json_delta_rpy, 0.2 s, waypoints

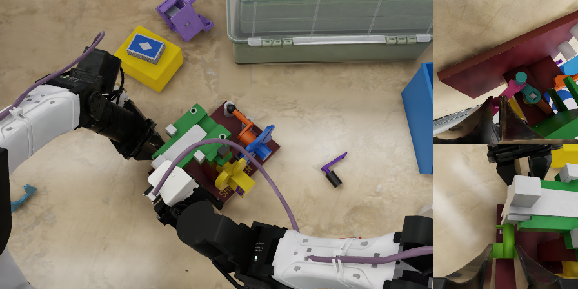R 219 79 85, 69 59 -43, 70 -70 16, 26. L 304 105 61, 1 -55 -83, 65 -63 43, 11. Camera 1 1 849, 38 1 -93, 0 -100 -1

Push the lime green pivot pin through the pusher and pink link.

{"right": {"position": {"x": 0.4, "y": 0.8, "z": 0.1}, "rotation": {"roll": 0.3, "pitch": 0.2, "yaw": 0.4}, "grip": 0.00}, "left": {"position": {"x": 0.3, "y": 0.1, "z": 0.1}, "grip": 0.29}}
